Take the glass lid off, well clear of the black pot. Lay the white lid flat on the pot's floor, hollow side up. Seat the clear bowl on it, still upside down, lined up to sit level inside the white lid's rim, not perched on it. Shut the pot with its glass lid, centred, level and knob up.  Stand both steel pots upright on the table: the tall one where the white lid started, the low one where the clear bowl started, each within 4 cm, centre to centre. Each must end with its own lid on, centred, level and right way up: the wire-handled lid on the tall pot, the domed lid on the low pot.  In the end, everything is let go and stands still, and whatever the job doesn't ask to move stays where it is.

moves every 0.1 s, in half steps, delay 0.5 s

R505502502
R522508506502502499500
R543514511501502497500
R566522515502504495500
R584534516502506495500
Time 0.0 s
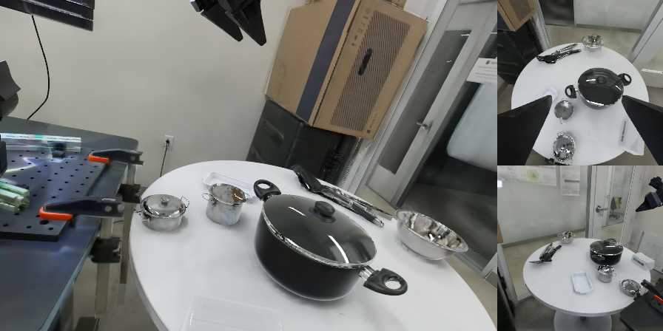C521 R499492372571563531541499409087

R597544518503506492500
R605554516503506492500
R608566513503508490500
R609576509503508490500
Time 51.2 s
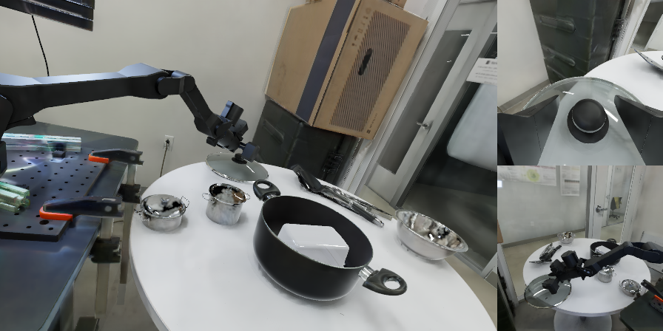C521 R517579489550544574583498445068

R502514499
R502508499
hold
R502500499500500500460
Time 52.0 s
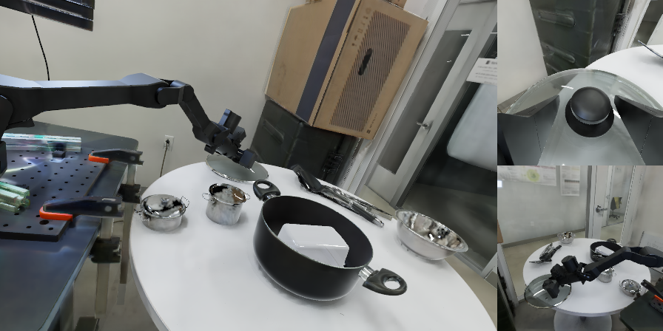C521 R517585488550544574583498445068

R500502500500500500461
R500494500
R500486500
R499480498
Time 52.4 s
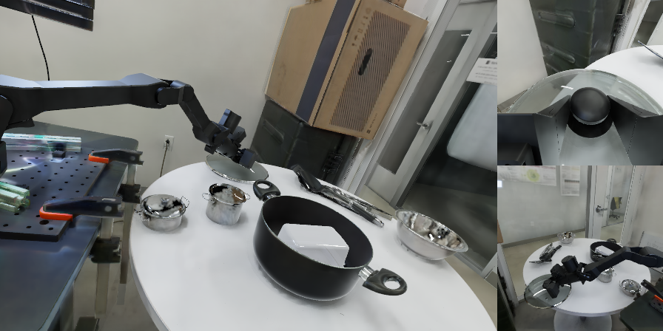C521 R517585488550544574583498444040

R500470500
R501462502
R501460502
R501466504
R501480504
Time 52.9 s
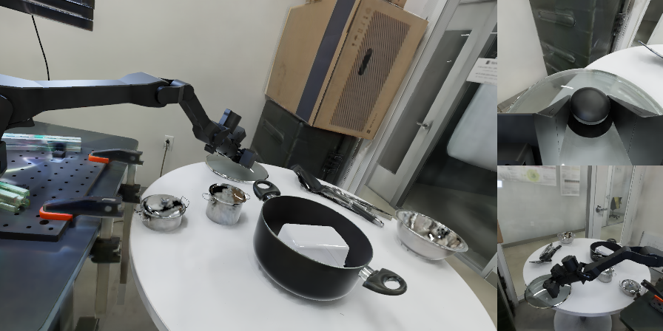C521 R516584488550545574583498444040

R501486504
R501488504
R501486504
R501486504
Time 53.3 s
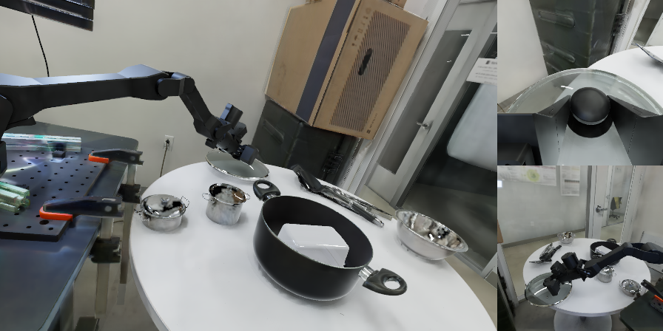C521 R516580488550546573583498444040

R501490504
R501494502
R502494499
hold
hold
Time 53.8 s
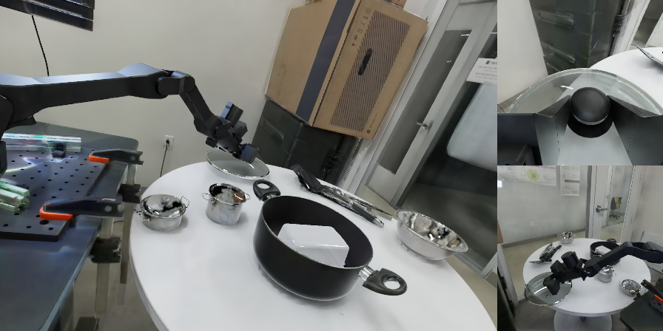C521 R516580488550546573583498444040

hold
R510494492
R542476466500508500490
R582450429500518500490
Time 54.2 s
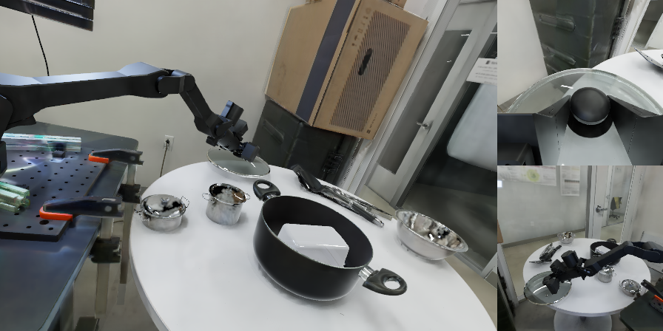C521 R517579488550545574583498444040

R615426388500526500490
R634408348500532500490
R635398313500536500490
R621398284498538501490
R603396266500540500490
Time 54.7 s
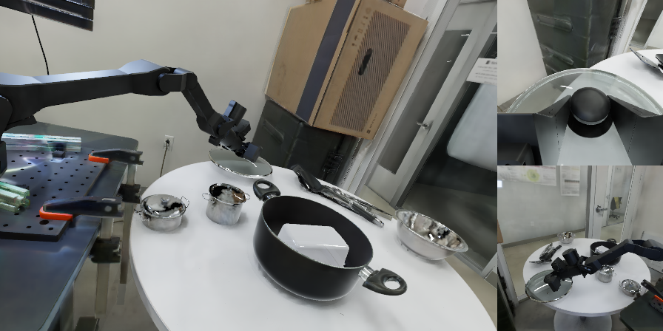C521 R521576484552546572582499442040

R579402254500542500490
R546414258500540500490
R520426273498538501490
R499440301498534501490
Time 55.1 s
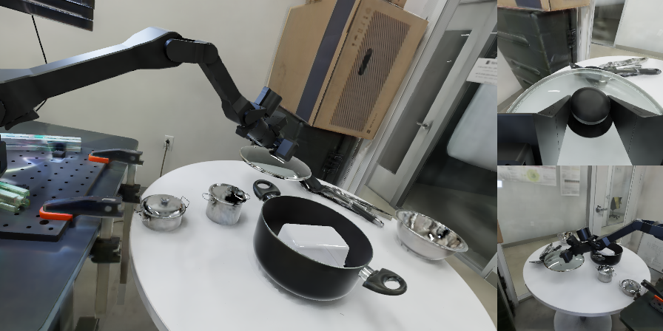C521 R547557452567546559566499425040

R485454338500528500490
R481470381500520500490
R487484430500512500490
R494494474
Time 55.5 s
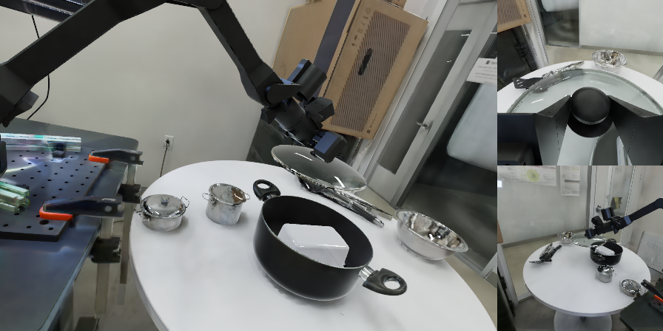C521 R562536404581545537542498409039

R497502497
R496504501
hold
hold
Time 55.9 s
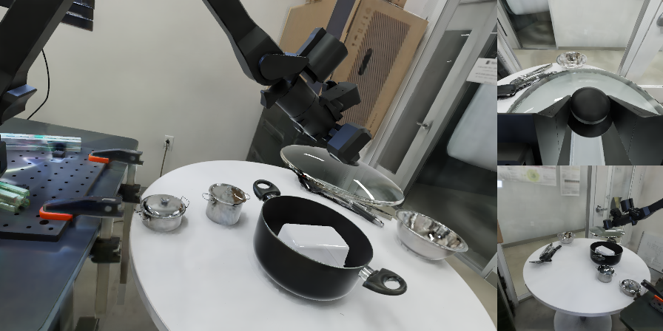C521 R560527373587545521525498403039

hold
R503518501
R510558503
R511608500
